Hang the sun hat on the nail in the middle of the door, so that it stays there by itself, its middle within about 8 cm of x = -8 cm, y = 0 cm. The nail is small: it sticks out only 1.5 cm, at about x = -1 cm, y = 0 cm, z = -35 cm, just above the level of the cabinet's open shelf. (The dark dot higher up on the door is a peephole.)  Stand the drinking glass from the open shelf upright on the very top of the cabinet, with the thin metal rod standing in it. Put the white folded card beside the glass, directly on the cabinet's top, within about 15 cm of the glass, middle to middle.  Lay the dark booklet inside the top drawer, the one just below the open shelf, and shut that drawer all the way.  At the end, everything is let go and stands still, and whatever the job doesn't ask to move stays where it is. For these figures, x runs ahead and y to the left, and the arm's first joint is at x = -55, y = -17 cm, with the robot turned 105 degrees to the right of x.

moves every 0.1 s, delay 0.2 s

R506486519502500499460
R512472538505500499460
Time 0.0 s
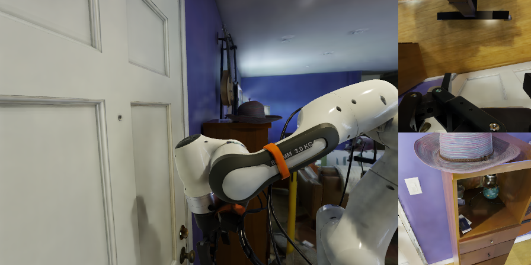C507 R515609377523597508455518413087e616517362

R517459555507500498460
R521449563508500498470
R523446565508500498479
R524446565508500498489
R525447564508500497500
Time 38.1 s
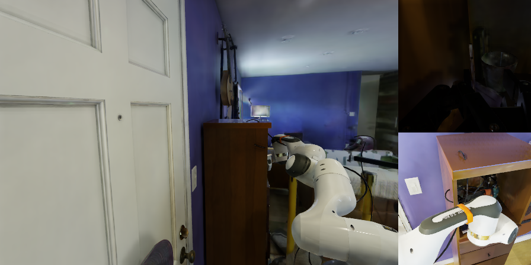C507 R559595570401514497499510600045e618575453

R498495500500499504500e496510503
R498495499500499504500
R497496499500499503500
R498499500
hold
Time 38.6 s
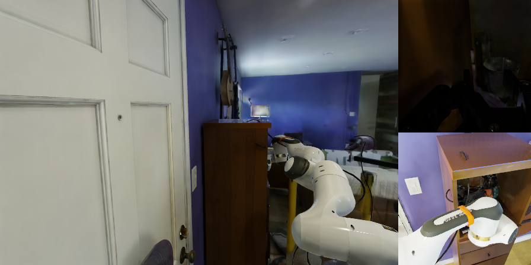C507 R558593570401510496497511599045e617578454

hold
hold
hold
hold
hold
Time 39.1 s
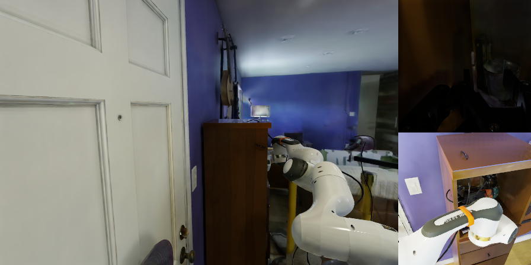C507 R558593570401509495496510599045e616580455

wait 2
R492500498500499501500
R483501498500498503500
R475502498500497504500
R471504498500496504500
R478503499500497503500
R482501501501498503500e489513504
R486499501501499503500
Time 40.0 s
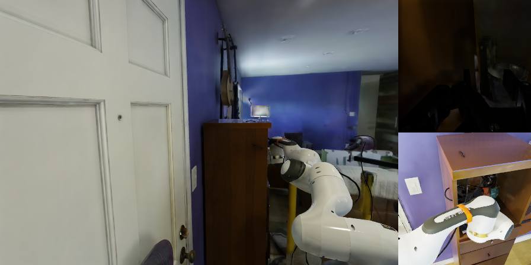C507 R550594568401507491492511599045e613582456

R492499501
R493501501
R492502501501500500500
R490502501e491508502
R488502501501499499500e490510503
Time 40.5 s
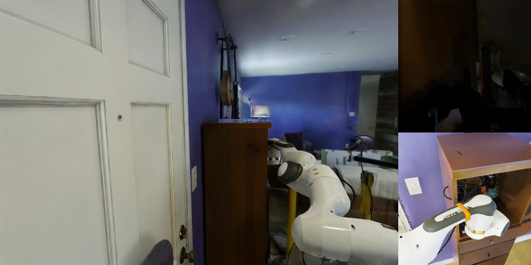C507 R546594568401504490490511599045e611584457

R488502501e489511503
R489501500
R493502501
R497504501e495509502
R500504502e496509501
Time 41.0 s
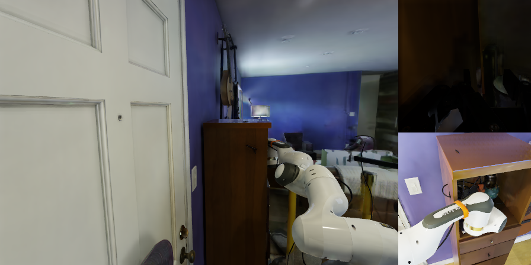C507 R541593568401504488489510599045e608585457

R501503501e497509501
R500501501e499507501
Re500506501
Re501506501
R501500500501500499477e501506500
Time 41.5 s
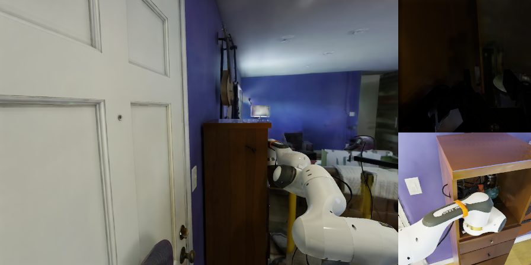C507 R541594568401504489489511599045e607586458

R501501500501499499477e501506500
R501502499500499499481e501506500
R502500503500501501490
R504501508499503502500
R504503509498503502500
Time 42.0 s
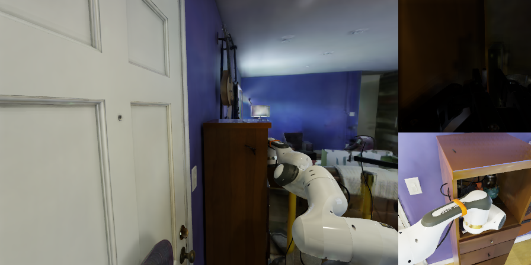C507 R540594566401507486486509599022e607586458

R502504508498503501500
R501503507498503501500e498504501
R500503507498503501500
R500501506498502501500
R499500504
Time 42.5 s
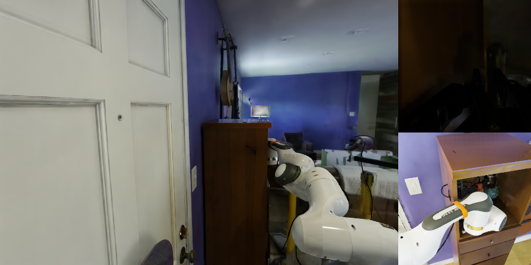C507 R541594567401505487487509599022e607588458

R498499503499501501478e498500500
R499499502499501501478e499498500
R500500501500501500481
R502500500500500500491
R502501498501499499493e501496500
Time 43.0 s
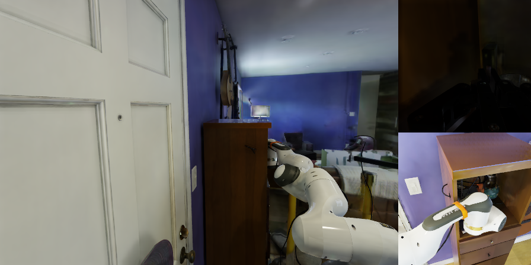C507 R541594569401503489489511599006e607588458

R501501497501499498493
R501501498500499499493e501496499
R502501500
R502501500e501497500
Re501497500
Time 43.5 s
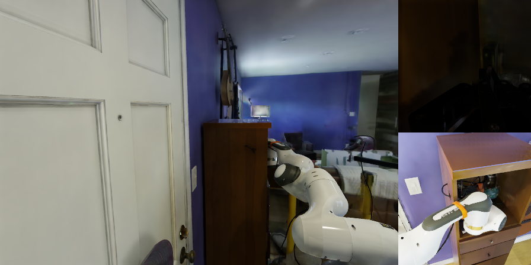C507 R541594568401506488488510599006e607589458

hold
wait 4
R503488501500501503493
R506475501500502506493
R509462501500502509493e519474494
R510453499501502510493
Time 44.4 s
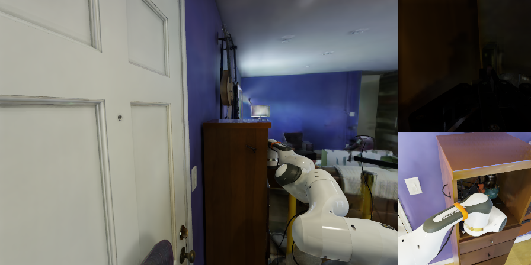C507 R542594569401504489489510599006e607588458

R510449497501502510493e522467492
R509448496500502510493
R508449496500502510493
R507451496501502510493
R501466500502503510493
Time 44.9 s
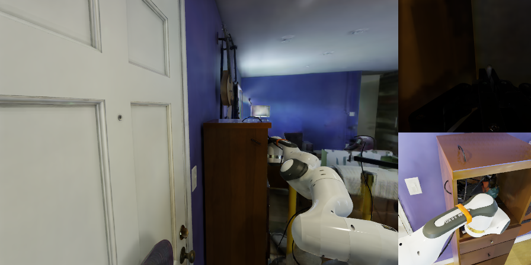C507 R547577570401489493492510599006e612583456

R495481505504504510493
R490493509506505510493
R488498511507505511493
R491497508506504509493
R492497509506504509493
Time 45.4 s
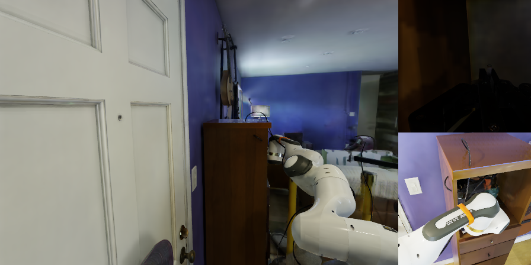C507 R547571572402480496495507600006e615580455

R493496510506504509493
R493494511506505509493
R495493509505504507493
R496493509506504507493
R496492510506504507493
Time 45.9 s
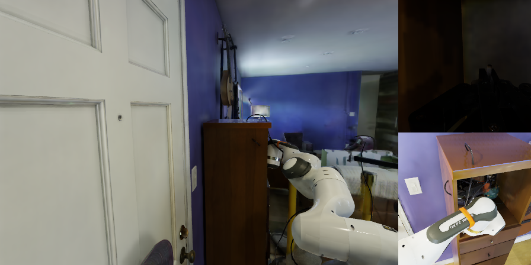C507 R544573574404473499498504600006e613584456

R496493512506505508493
R495494512506505508493
R496494510505504507493e479520505
R498493507505503505493e482516504
R500492505504502504493
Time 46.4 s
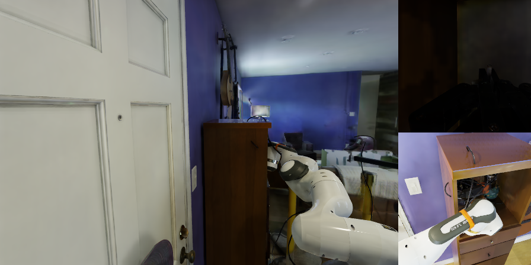C507 R542573577406466501501501600006e610587457

R501492502504501502493
R501492500504501502493
R501493499504500502493e495504501
R500495498503500501493
R501498498e498502500
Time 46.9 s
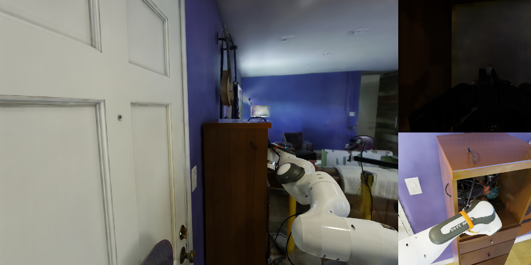C507 R542572579407464503503499600006e607590458

R503501501
Re501498500
R498497498
R497495497
R497496498
